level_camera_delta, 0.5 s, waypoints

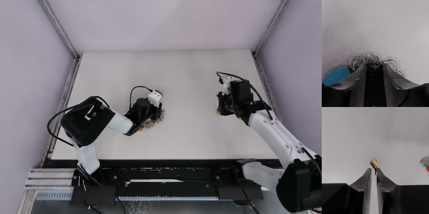R 254 725 399, -14 77 62, 98 0 21, 3. L -38 824 460, 53 44 73, 81 1 -59, 23. Camera 853, -3 87 49, 100 3 0

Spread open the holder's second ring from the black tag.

R500500500500500500497 L497501501500501499501
